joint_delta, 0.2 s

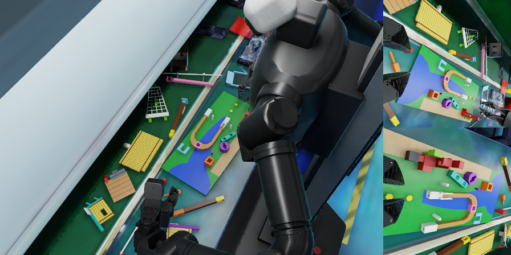R joints 43 -28 -16 -114 17 -24 66, 187 -208 75, 19 70 -69, 97 -3 24, 19. L joints 61 51 38 -113 27 -9 -65, 233 324 190, 25 -78 -57, -95 -31 0, 30. Camera -68 731 1265, 26 -50 -83, -89 -46 0

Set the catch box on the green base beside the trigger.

R491510500417600574493500 L500500500500500500500499
